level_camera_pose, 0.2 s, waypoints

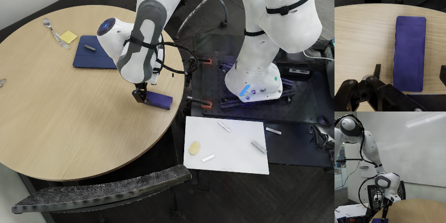R -63 791 487, 32 95 -6, -25 2 -97, 85. Camera 848, 0 89 46, 100 0 0
R484698372532595494475502403085

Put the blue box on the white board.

R486695371531595491472500404085
